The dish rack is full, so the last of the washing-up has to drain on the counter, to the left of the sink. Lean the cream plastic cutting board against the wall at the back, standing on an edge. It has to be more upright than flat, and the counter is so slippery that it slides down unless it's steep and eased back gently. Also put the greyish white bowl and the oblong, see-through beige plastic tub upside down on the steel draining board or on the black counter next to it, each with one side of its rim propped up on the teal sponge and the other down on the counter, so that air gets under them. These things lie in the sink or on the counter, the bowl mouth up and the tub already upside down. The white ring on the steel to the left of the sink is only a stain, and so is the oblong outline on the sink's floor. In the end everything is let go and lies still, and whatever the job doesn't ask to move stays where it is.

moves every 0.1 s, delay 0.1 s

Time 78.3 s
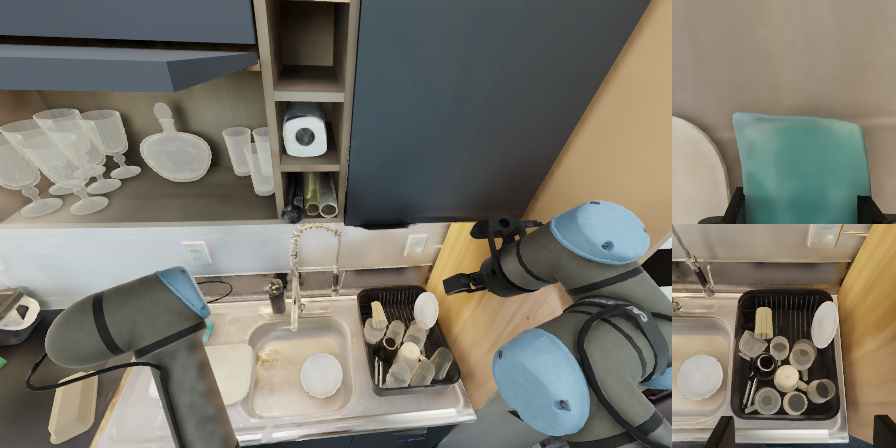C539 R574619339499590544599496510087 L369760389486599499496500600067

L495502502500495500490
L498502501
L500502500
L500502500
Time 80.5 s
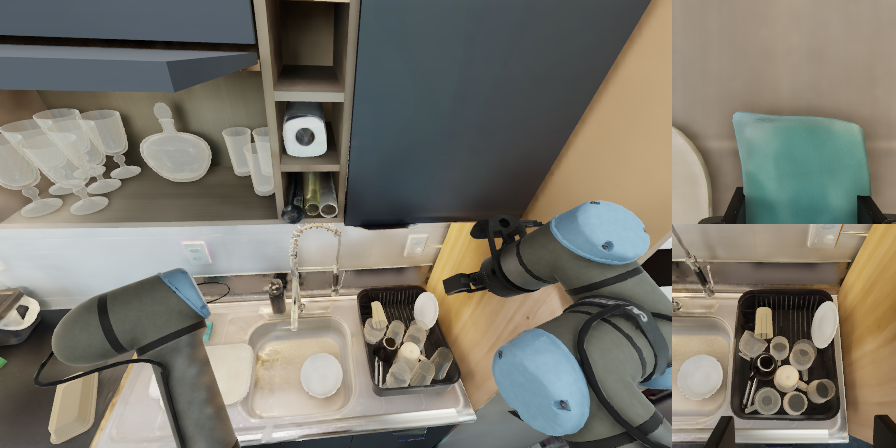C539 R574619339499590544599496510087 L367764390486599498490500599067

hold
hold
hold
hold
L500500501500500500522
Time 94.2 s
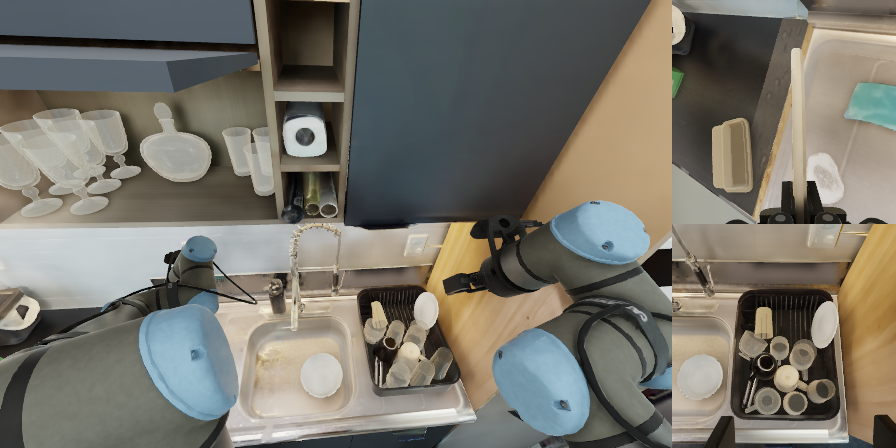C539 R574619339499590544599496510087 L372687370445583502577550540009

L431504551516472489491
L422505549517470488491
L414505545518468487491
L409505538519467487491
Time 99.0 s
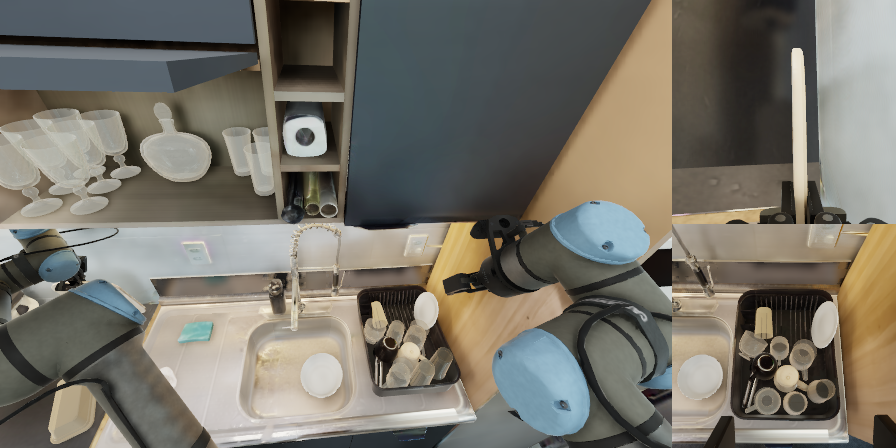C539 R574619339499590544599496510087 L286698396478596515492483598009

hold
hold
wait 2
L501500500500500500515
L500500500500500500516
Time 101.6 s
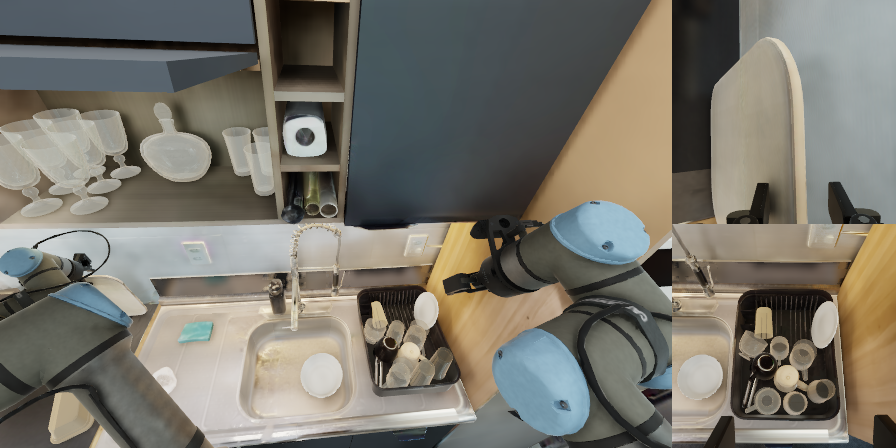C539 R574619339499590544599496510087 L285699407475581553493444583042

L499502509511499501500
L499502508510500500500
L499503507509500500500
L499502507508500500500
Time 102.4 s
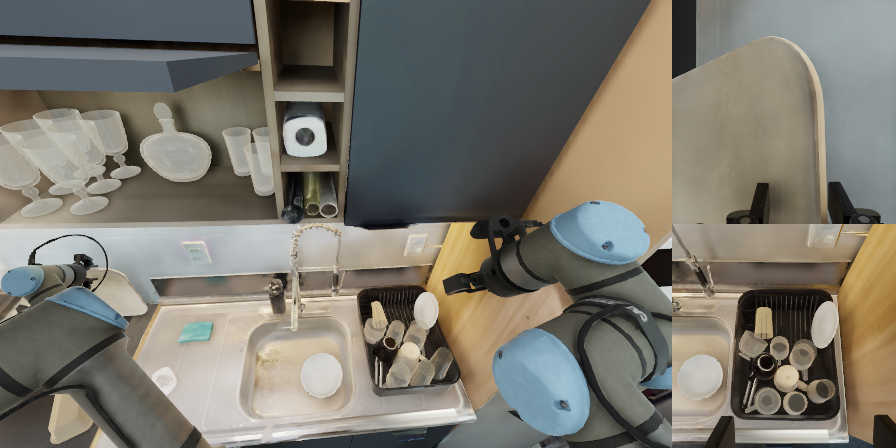C539 R574619339499590544599496510087 L285699412474569568494429570042

L500502505502500500500
L499502505502500500500
L500502505
L500501505502500500500
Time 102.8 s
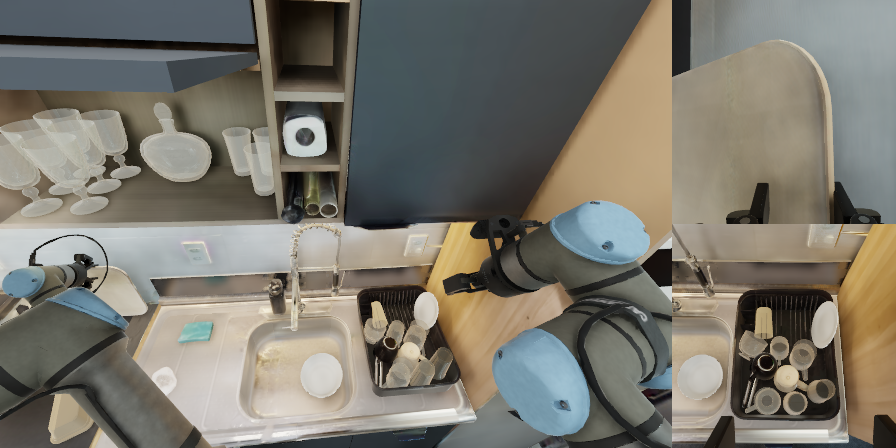C539 R574619339499590544599496510087 L284699414473567569494427568042

L500501504
L500501504
L500502504
L501502504
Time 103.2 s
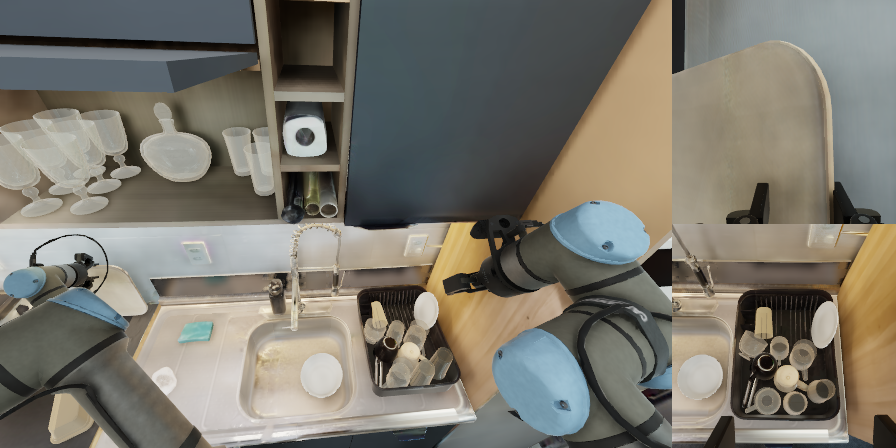C539 R574619339499590544599496510087 L284699415473566570494426567042

L501502504
L501502503
L500502504
L500502504
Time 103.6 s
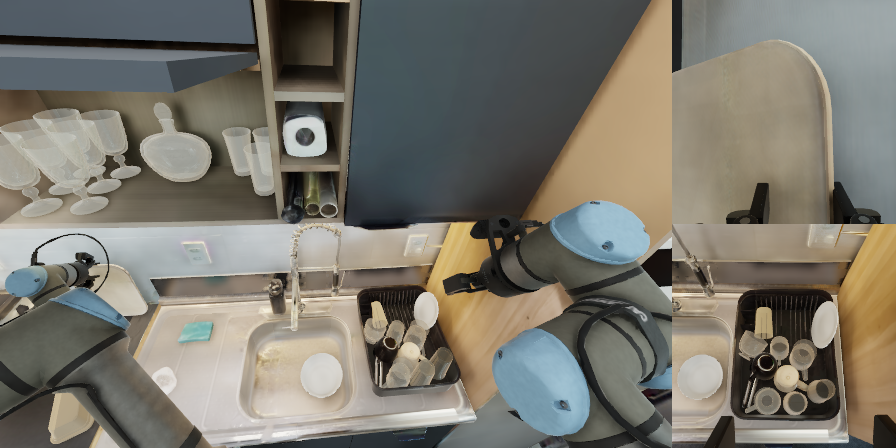C539 R574619339499590544599496510087 L284699416473566570494426567042

L500502504
L500502503
L500502503
L501502502
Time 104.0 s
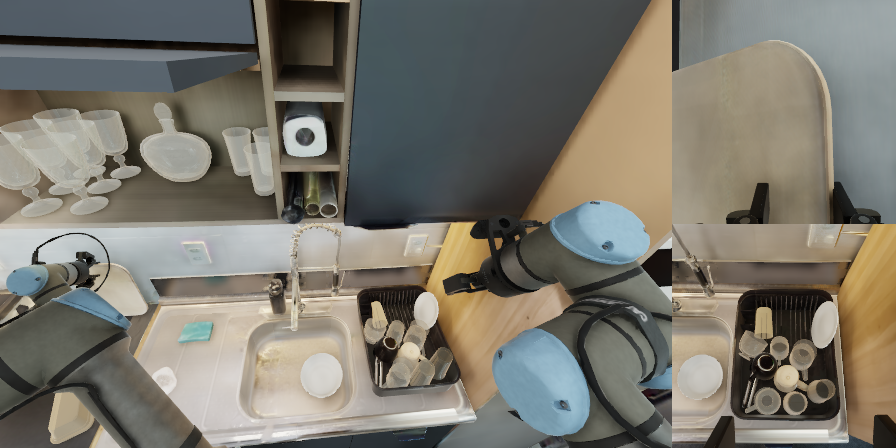C539 R574619339499590544599496510087 L284699417473566570494426567042

L501502502
L501502501
L501502501
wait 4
L500501500
hold
L500500500
L500499500
hold
L500498500
L500497500
L500495500
L500494500
L500492500
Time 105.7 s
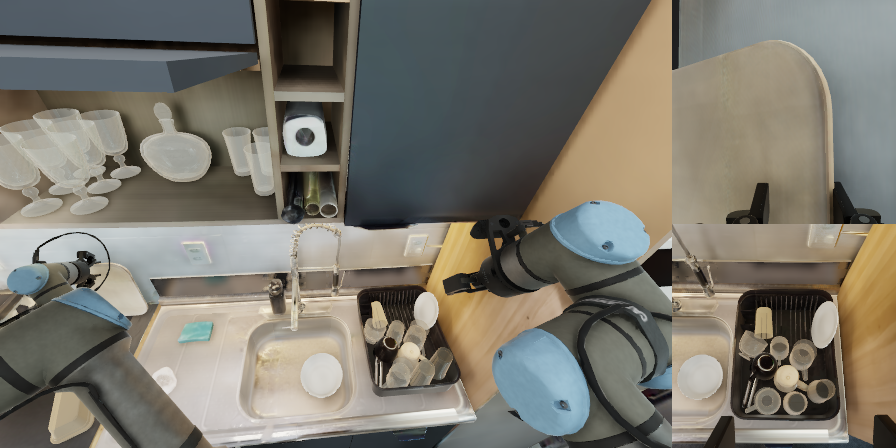C539 R574619339499590544599496510087 L284699417474566570494426567042

L500493500
L500494500
L500496500
L500496500
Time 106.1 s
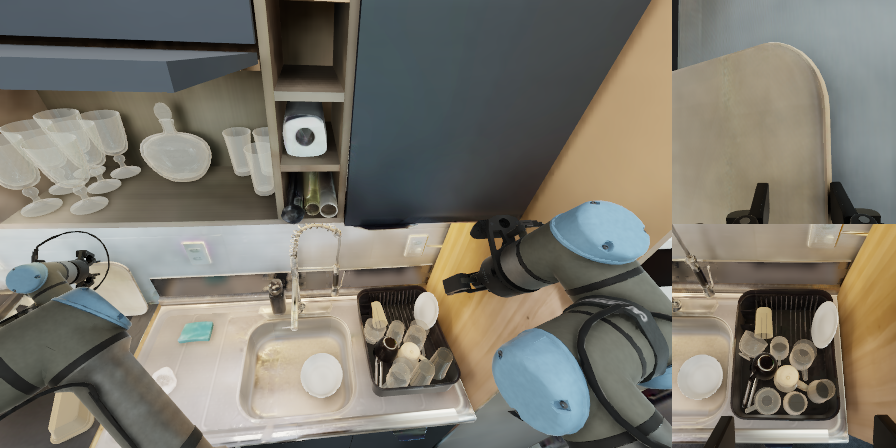C539 R574619339499590544599496510087 L284698417473566570494426567042

L500497500
L500498500
hold
hold
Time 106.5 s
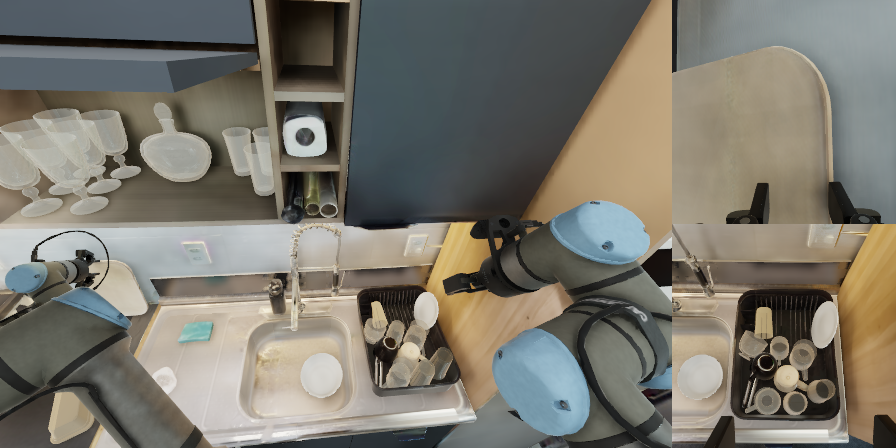C539 R574619339499590544599496510087 L284697417473566570494426567042

hold
hold
L500491497
L500482495
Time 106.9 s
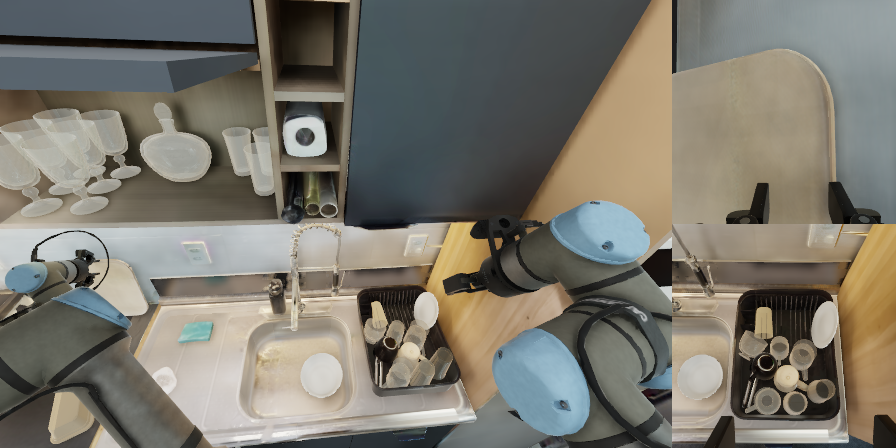C539 R574619339499590544599496510087 L284697417473566570494426567042

L507470481
L514465470
L515471470500500500507
L510481480501500501507
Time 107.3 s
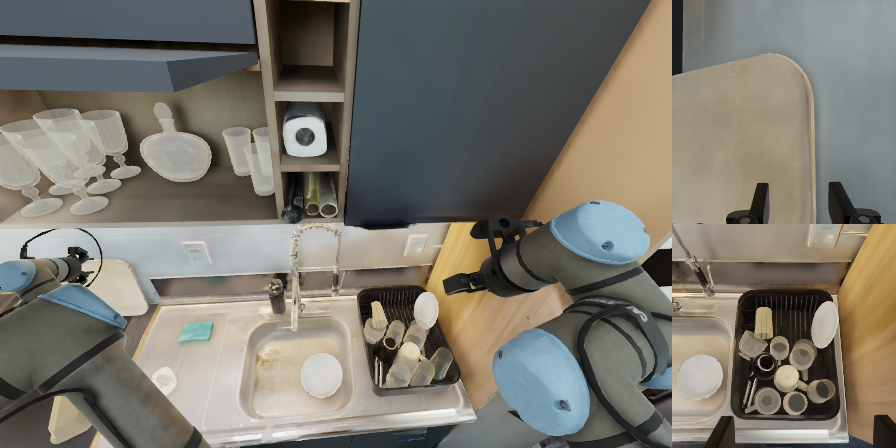C539 R574619339499590544599496510087 L288687410474566570494426567042

L506491487500500501507
L507492487
L506491487
L506492487
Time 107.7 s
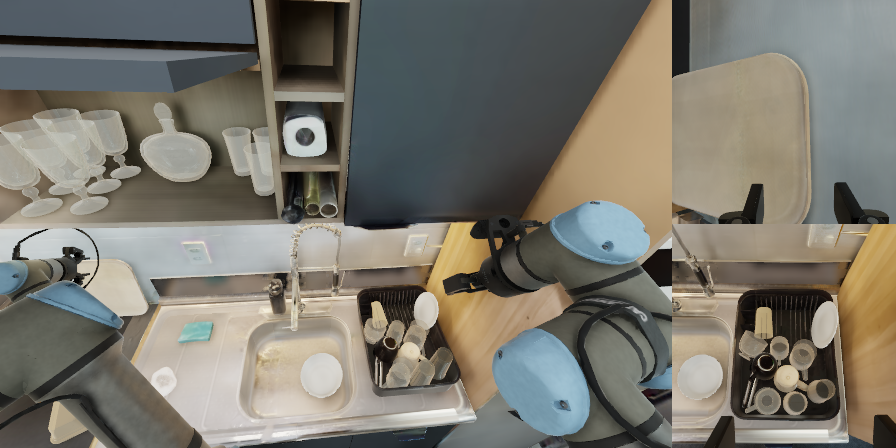C539 R574619339499590544599496510087 L291683405473566570494426567049

L506491487
L506492489
L514484476
L522475463
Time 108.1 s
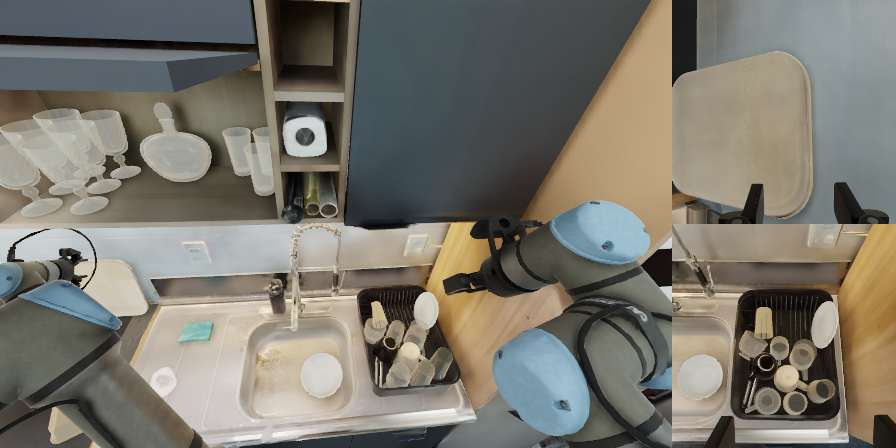C539 R574619339499590544599496510087 L294680401473566570494426567049

L518479469
L507489486
L498500500
hold
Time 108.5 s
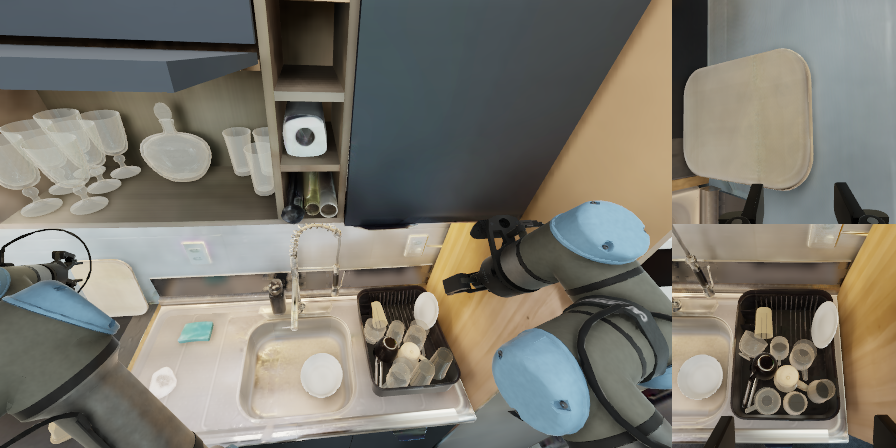C539 R574619339499590544599496510087 L299674392473566570494426567049

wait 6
L508506504499502500500
L529524514497507500500
L563549528493515501500
L599575537489524501500
L630593538486531503500
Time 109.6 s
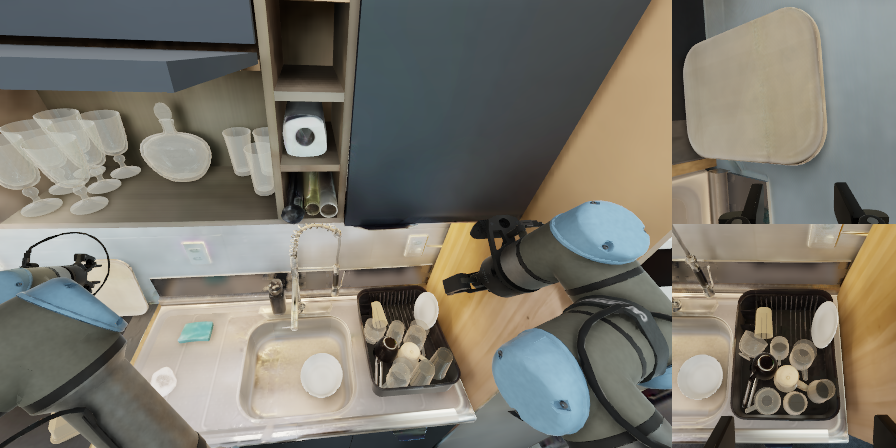C539 R574619339499590544599496510087 L307681396478568570500428570049

L593566523491522502500
L609572516490526502500
L634582505489533503500
L622574504489529502500
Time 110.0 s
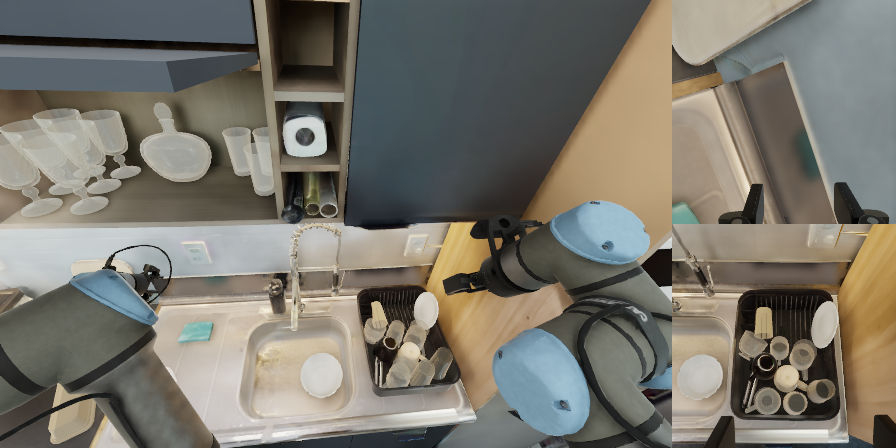C539 R574619339499590544599496510087 L351711407501578563529440575049

L626573488490531503500
L640577471489536503500
L627570472491533502500
L619561459491532502500
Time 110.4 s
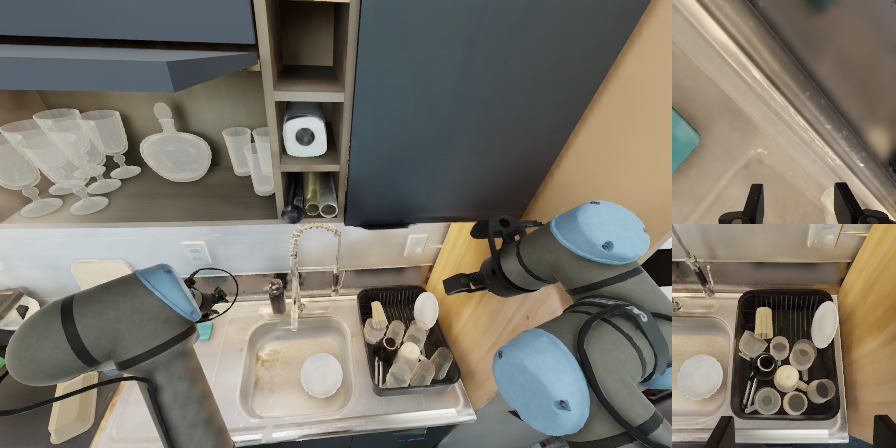C539 R574619339499590544599496510087 L402741402522586546562451562049

L620561443491534501500
L609554447492531502500
L592545441494529501500
L585540435494528500500
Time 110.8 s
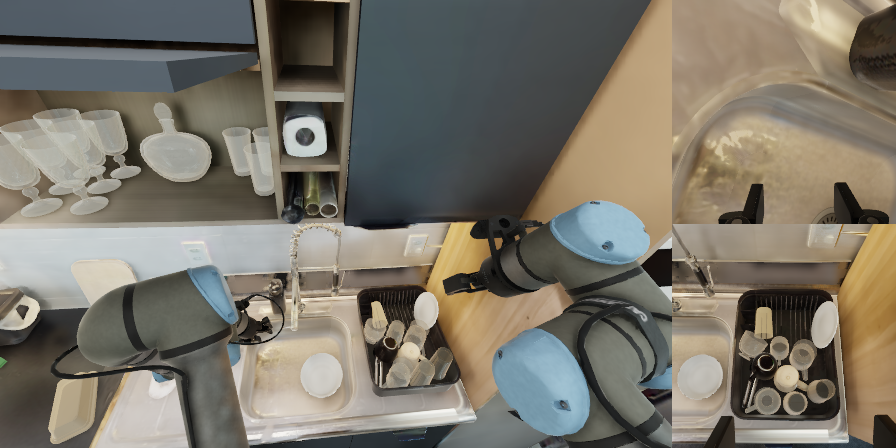C539 R574619339499590544599496510087 L440760386534590526582458539049

L575535440494525500500
L555525449496520500500
L543519456497517500500
L544519454496517500500
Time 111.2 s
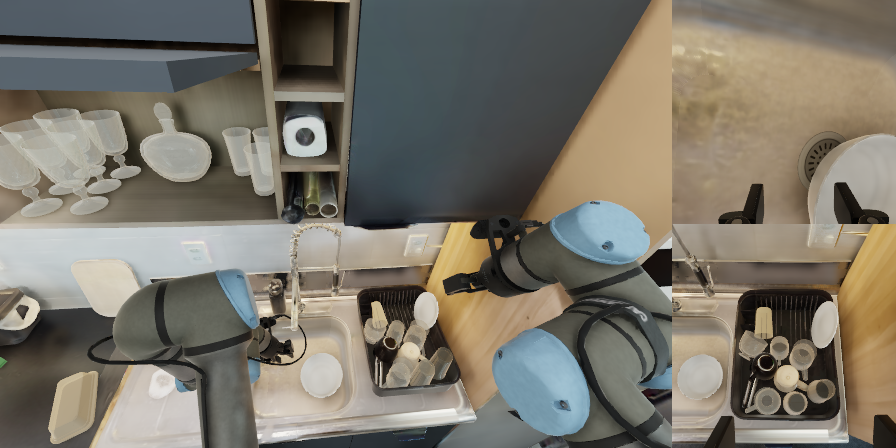C539 R574619339499590544599496510087 L464771366540591510590459517049

L518508479498507500500
L505502493
hold
hold
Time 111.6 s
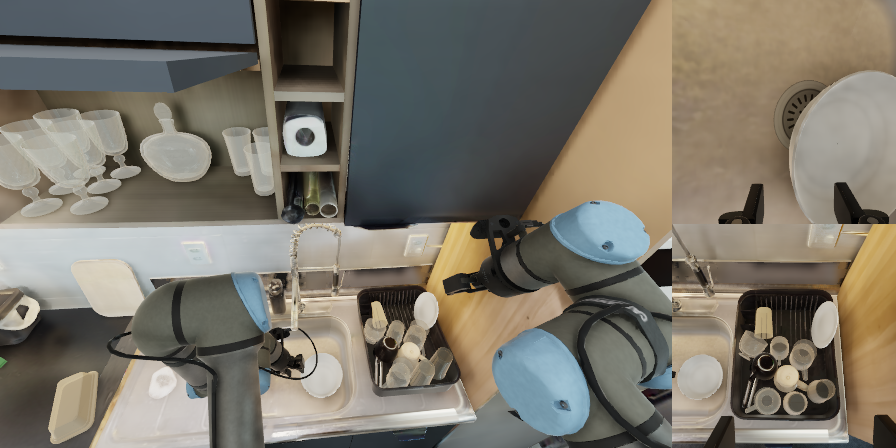C539 R574619339499590544599496510087 L472775358540591504591459508049

hold
L503506500
L505511501
L506514502
L505511502
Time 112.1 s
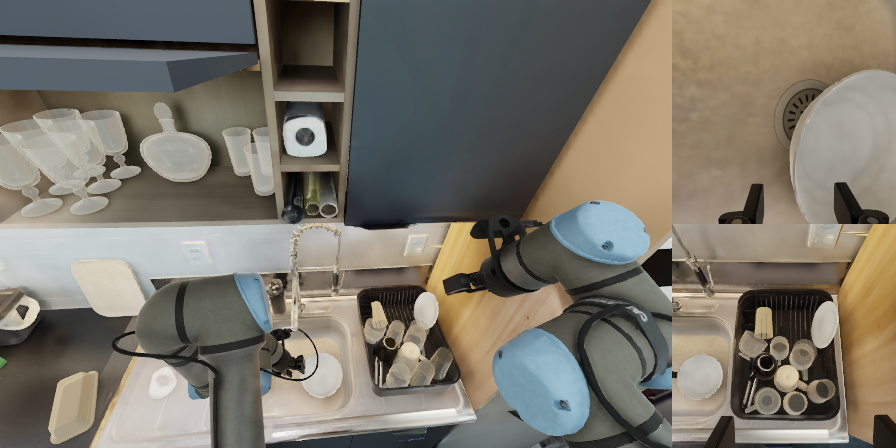C539 R574619339499590544599496510087 L473777358540591503591459509049

L505510502
L505509502
L504509501
L504508501
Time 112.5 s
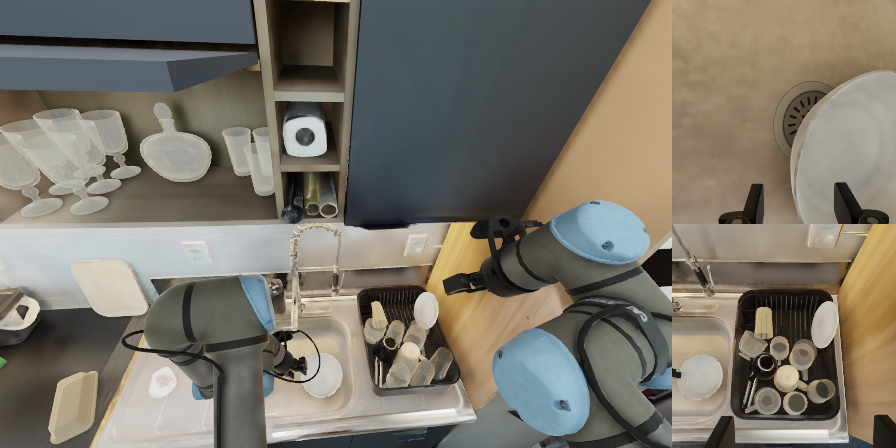C539 R574619339499590544599496510087 L474781358540591503591459509049

L503505501
L503504501500501500480
L502504501500501500480
L503506501500500500480
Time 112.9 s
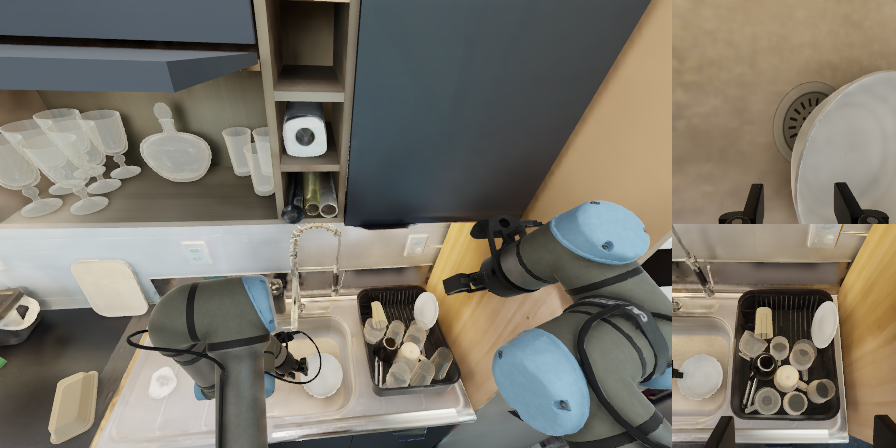C539 R574619339499590544599496510087 L475783359540591503591459508041

L503505501500500500495
L503504501
L502504501
L502504500
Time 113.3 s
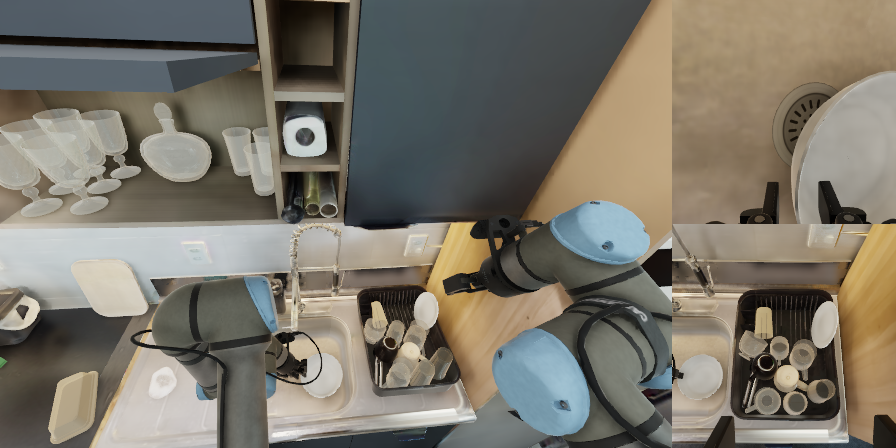C539 R574619339499590544599496510087 L476784359540591503591459508029

L502503501
L502502500
L502503501
L502503500
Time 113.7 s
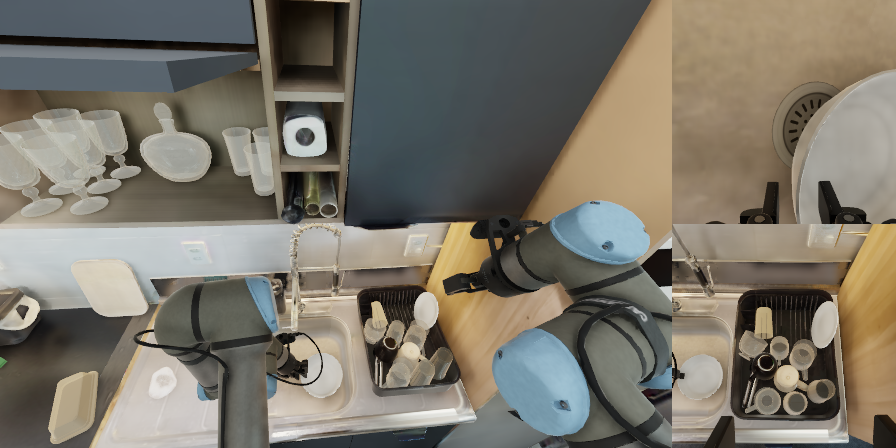C539 R574619339499590544599496510087 L476786359541591503591459508029

L502503501
L502502500
L502502501
L502502501
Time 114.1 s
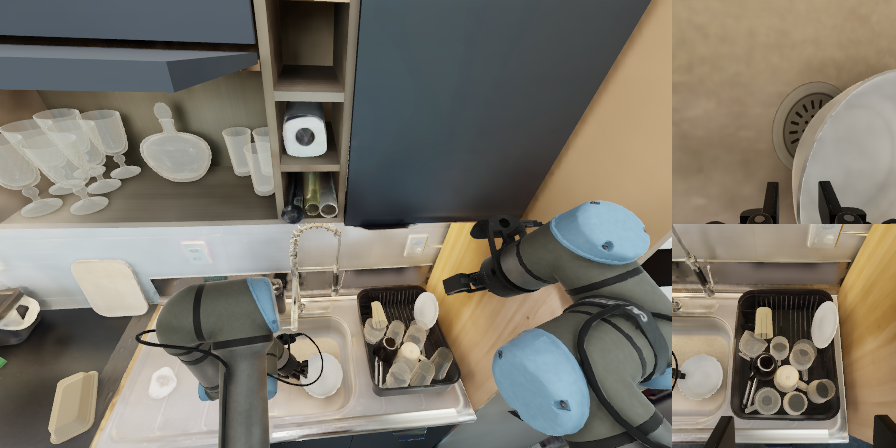C539 R574619339499590544599496510087 L477787359540591503591459508029

L502502501
L502503500
L502503500
L502502501
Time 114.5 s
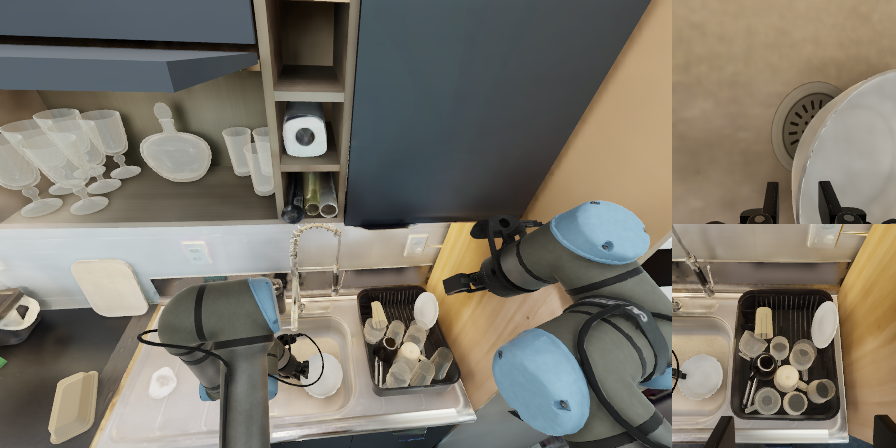C539 R574619339499590544599496510087 L477788359540591503591459508029

L501501501500500500472
L501500501500500500472
L500500500500500500472
L500500500500500500488
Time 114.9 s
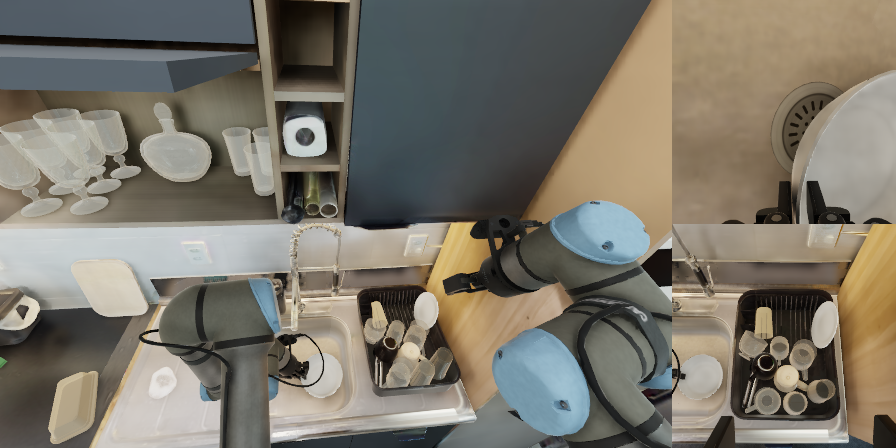C539 R574619339499590544599496510087 L478788359541591503591459508009

hold
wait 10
L498494499
L497488498
L492475496
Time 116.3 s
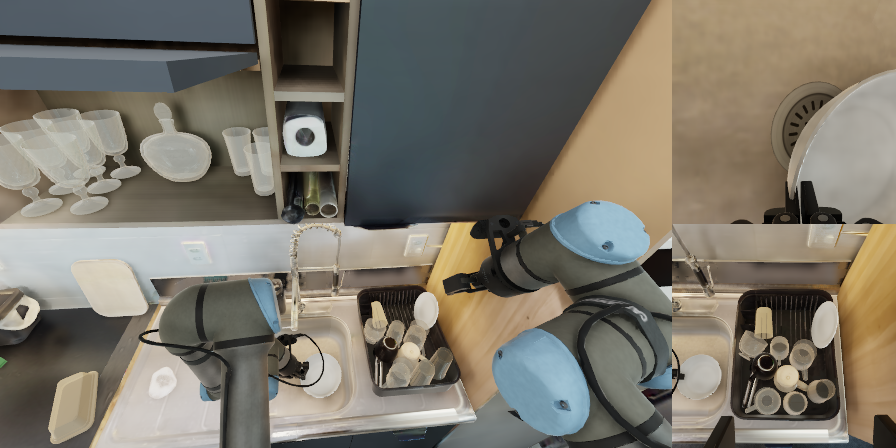C539 R574619339499590544599496510087 L477788359540591503591459508005

L487466496
L476458493500498499496
L470456491500497498496
L461454489499496498496
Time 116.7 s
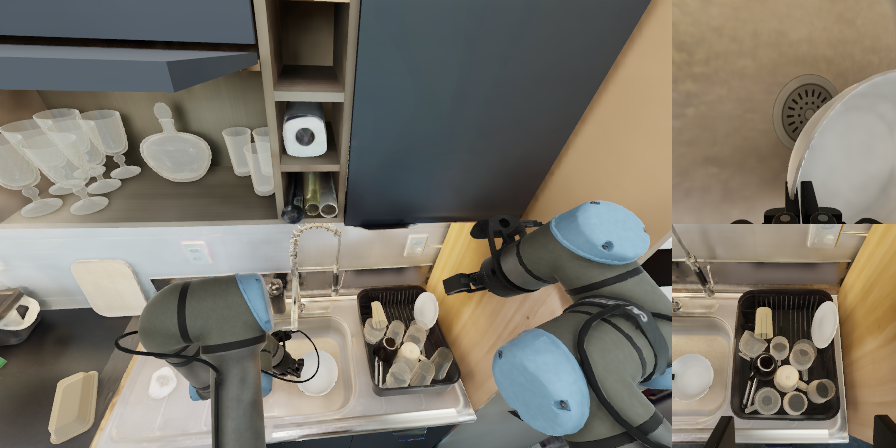C539 R574619339499590544599496510087 L472776356541591503591459509005

L457453488498496498496
L453453488498495498496
L453454487498495497496
L456456489498494497496
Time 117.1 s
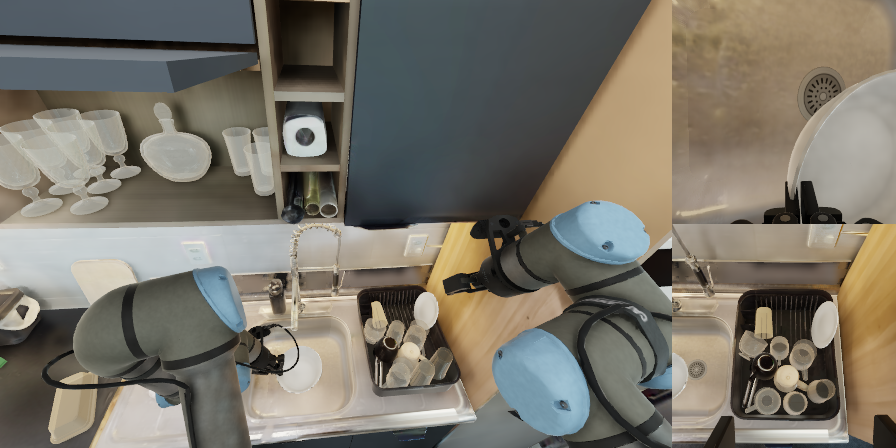C539 R574619339499590544599496510087 L456759351543590503589457515005

L458457490497493496496
L463461494495490495496
L466464496493489494496
L471469501490486492496
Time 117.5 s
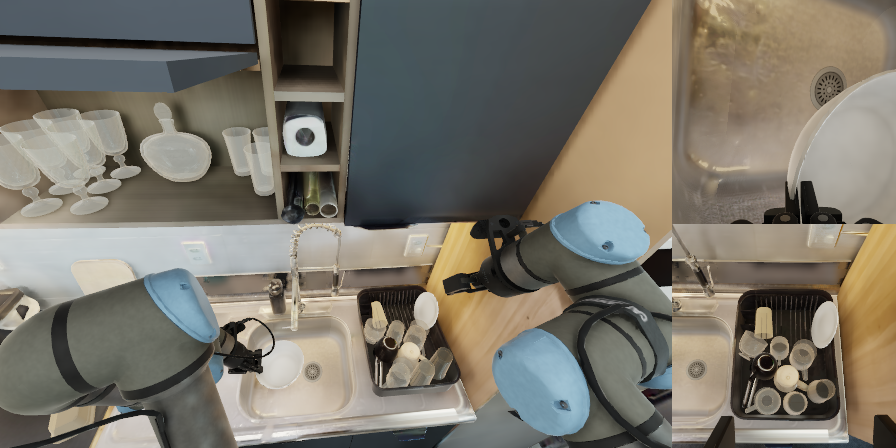C539 R574619339499590544599496510087 L442745348547588503585454526005

L473471503489485492496
L475473504488483491496
L475473504488483491496
L475473504488483490496
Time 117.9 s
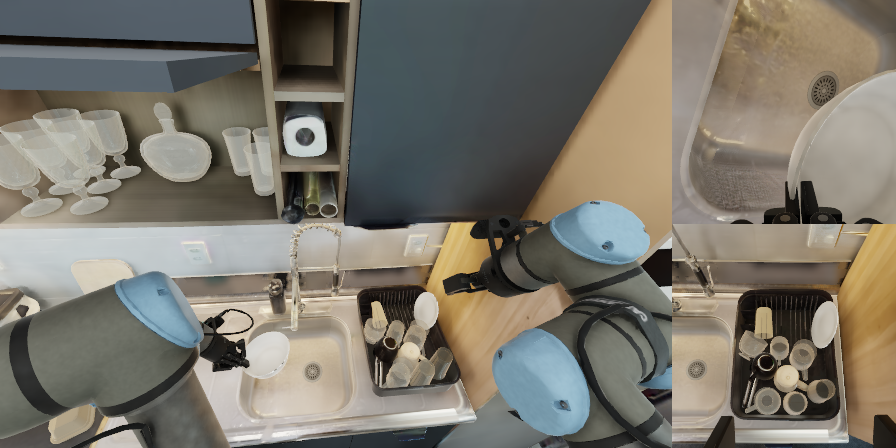C539 R574619339499590544599496510087 L434736348555584500575451545005

L475472505488483491496
L476472505489483491496
L475472505488483491496
L475473504488483491496
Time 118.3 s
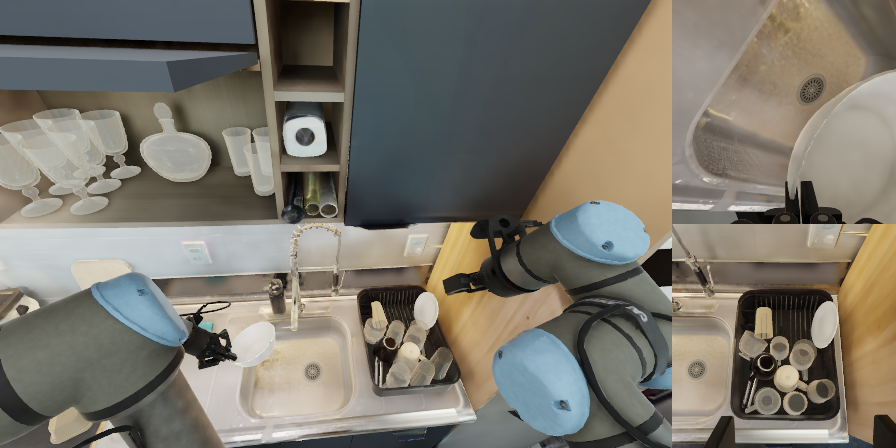C539 R574619339499590544599496510087 L424726349565576501555452569005

L475473504488483491496
L476474504488483491496
L475473505488483491496
L483482504492489494496
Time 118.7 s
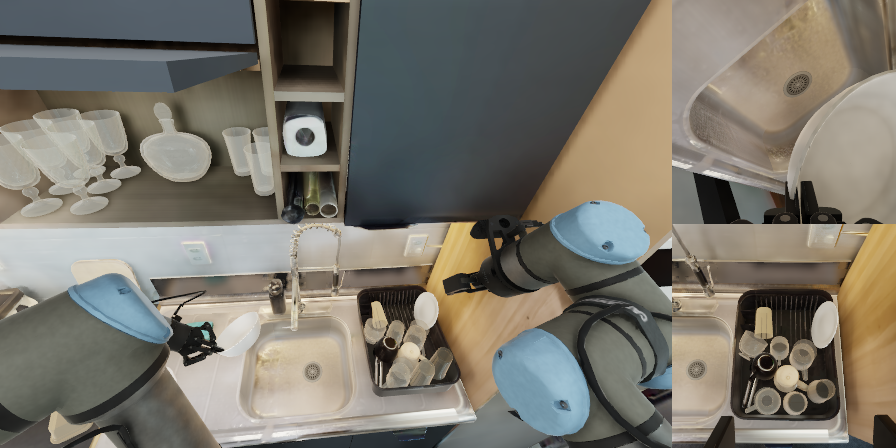C539 R574619339499590544599496510087 L416717350572569504536458583005

L492492502497495497496
hold
hold
hold
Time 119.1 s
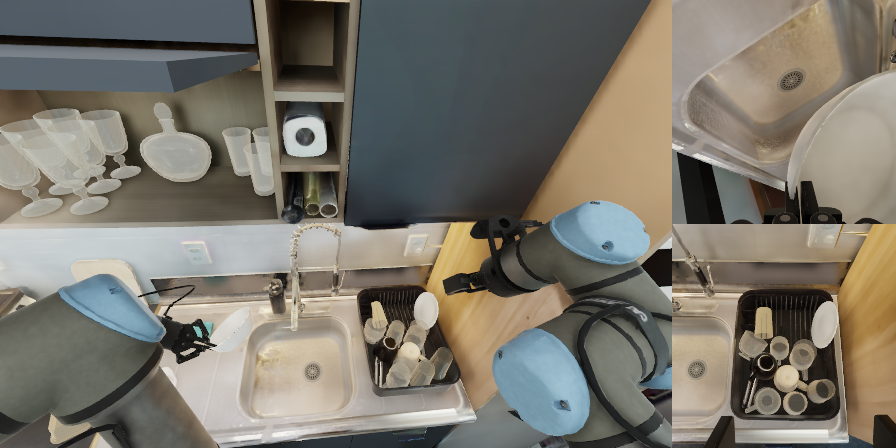C539 R574619339499590544599496510087 L412713351576565506526462589005

L499500501499499499496
L498501503495496497496
L496502507490493494496
L495502511484490491496
L493503514478488488496
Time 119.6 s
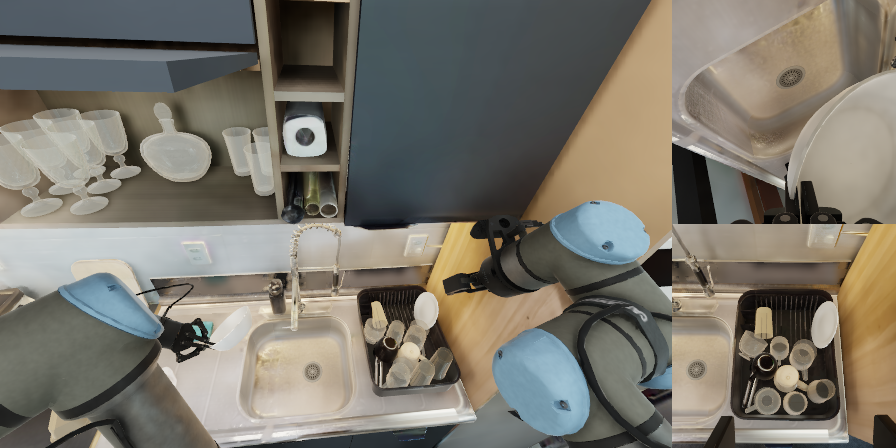C539 R574619339499590544599496510087 L412713352577563506521466592005

L491504516473486485496
L490506518468485483496
L489507519465484482496
L488508521460485481496
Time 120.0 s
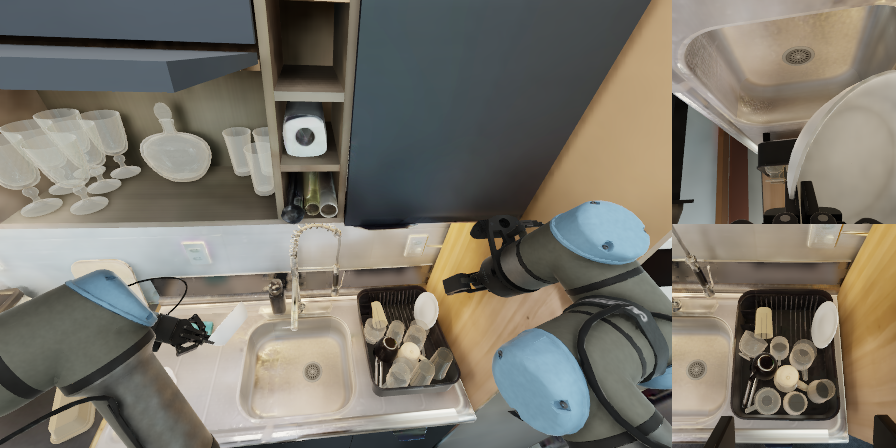C539 R574619339499590544599496510087 L408715358588547501499500600005

L487508522458485481496
L486509523456487480496
L487510522455488481496
L487511521455490481496
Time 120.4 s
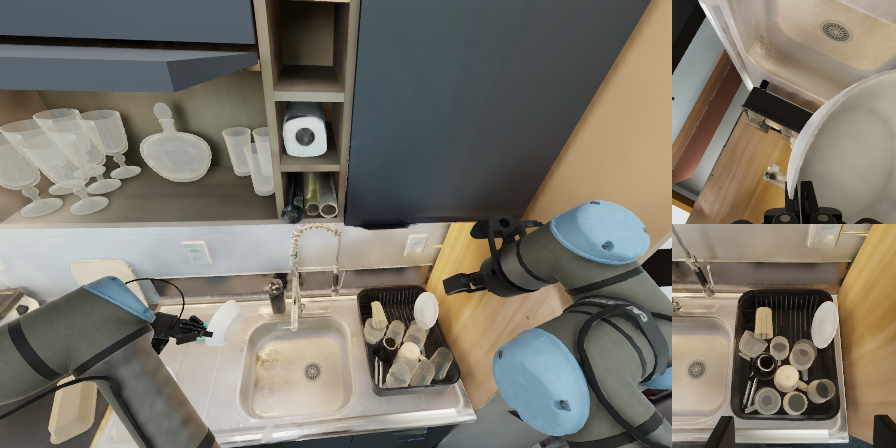C539 R574619339499590544599496510087 L403718366597524499489551585005

L488512520455492481496
L488512519458493482496
L489513518460495483496
L490511515464497485496
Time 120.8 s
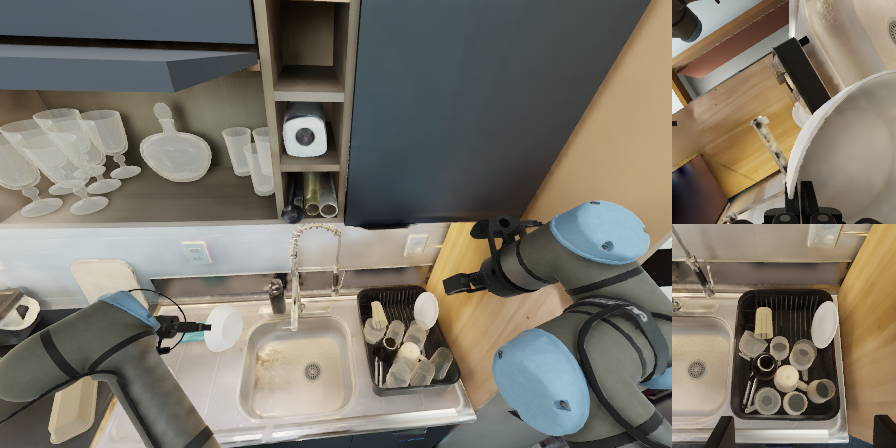C539 R574619339499590544599496510087 L399722373600500502499590544005

L492510513469498486496
L494509510474499488496
L495507507481500491496
L497505504488500495496
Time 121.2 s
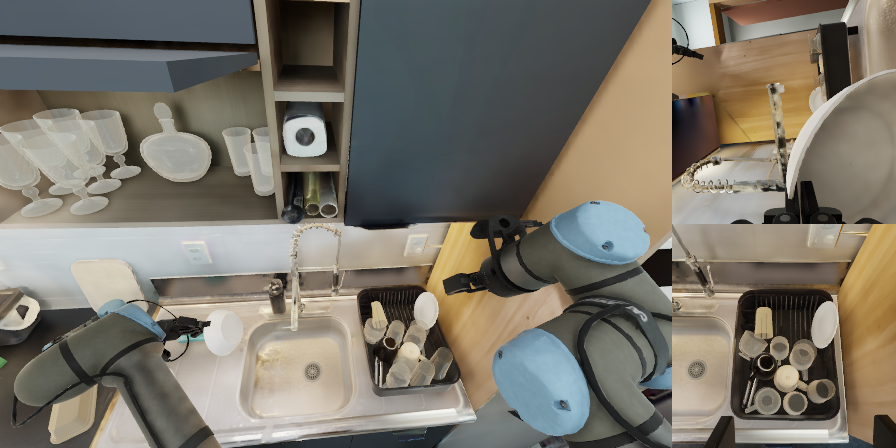C539 R574619339499590544599496510087 L396726378599485508514599509005

L499502502495500498496
hold
hold
hold
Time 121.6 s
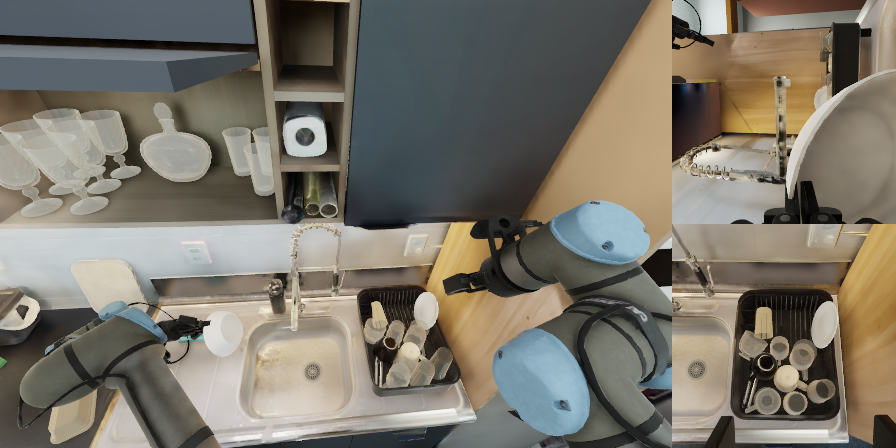C539 R574619339499590544599496510087 L395726379598483509517599501005

hold
L500506499
L500512499
L500513500
L500509500
L500506500
